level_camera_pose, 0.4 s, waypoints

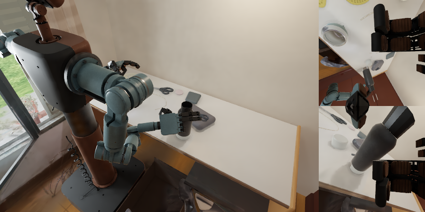R 120 732 718, 29 67 68, -92 0 39, 142, tips -77 -43 124, -123 -200 95, -100 -216 87, -14 -81 60, 5 -92 52. L -227 684 1090, 48 62 -62, 65 22 72, 142, tips -79 48 120, -116 206 91, -91 220 85, -12 82 61, 8 92 52. Camera 928, 0 67 75, 100 0 0
R530683430529567568408500539142t500500500i500500500m500500500r500500500l500500500 L443671523548562438565522572142t500500500i500500500m500500500r500500500l500500500

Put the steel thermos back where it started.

R528674423528566569407501538145r500500499 L443671523548562437566522572145i501499501m500499501
